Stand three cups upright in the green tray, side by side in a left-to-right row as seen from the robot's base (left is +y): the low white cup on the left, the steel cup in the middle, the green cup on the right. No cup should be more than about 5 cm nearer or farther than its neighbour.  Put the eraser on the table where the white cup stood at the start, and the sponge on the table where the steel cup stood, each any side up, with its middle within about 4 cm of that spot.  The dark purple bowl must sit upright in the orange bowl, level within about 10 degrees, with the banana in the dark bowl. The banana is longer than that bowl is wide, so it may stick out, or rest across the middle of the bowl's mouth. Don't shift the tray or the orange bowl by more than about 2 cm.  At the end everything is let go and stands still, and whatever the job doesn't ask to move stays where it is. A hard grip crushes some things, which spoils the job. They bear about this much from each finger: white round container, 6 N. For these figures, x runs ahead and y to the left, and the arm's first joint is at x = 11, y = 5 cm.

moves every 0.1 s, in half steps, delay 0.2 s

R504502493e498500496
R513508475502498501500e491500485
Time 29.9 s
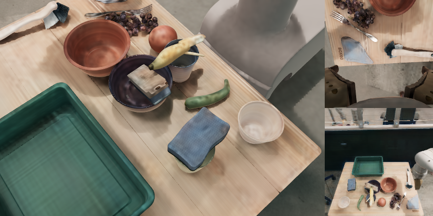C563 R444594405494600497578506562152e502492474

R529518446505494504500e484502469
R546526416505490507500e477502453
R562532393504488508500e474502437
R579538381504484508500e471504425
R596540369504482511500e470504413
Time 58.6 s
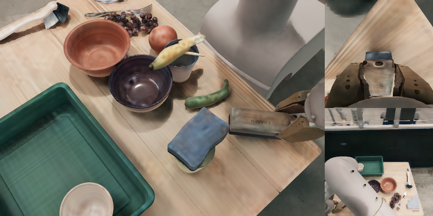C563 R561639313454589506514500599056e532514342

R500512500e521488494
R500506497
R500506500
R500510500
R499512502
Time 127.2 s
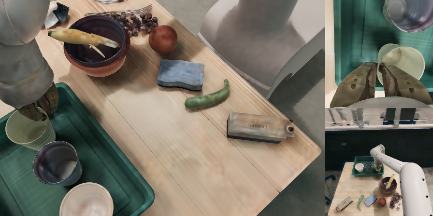C563 R440632313489599491564514576007e476535403

R500500500500500500521
R500500500500500500521
R500500500500500500514
hold
hold
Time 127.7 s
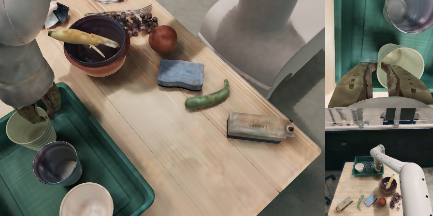C563 R440632313489599491564513576026e476534403

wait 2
R500476500
R502454501
R499422507
R499404517
R490402538
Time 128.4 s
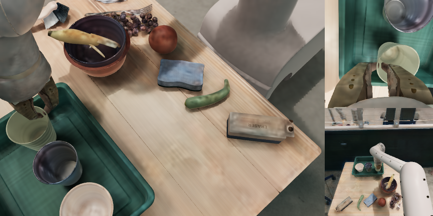C563 R441624314490599492564513576026e477530405

R486410555
R482426566e510440557
R481438564e511442556
R483464540
R490488515
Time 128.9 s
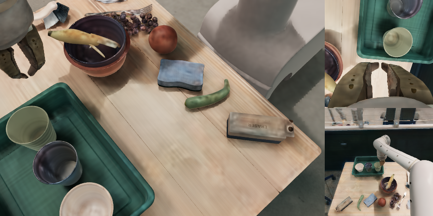C563 R439603326490599491563513576026e479518415

hold
hold
hold
hold
hold
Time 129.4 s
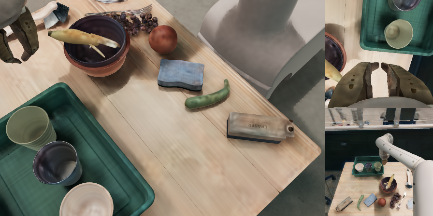C563 R437602328489599491564514576026e480515418

hold
hold
hold
hold
hold
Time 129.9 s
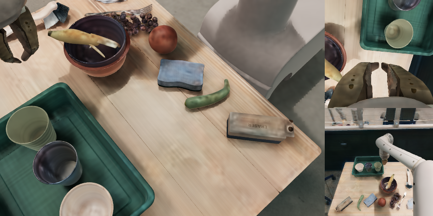C563 R437602328489599491564514576026e480515418

hold
hold
hold
hold
hold
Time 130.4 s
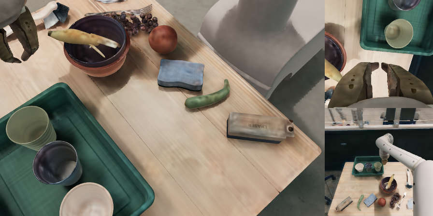C563 R437602328489599491564514576026e480515418

done
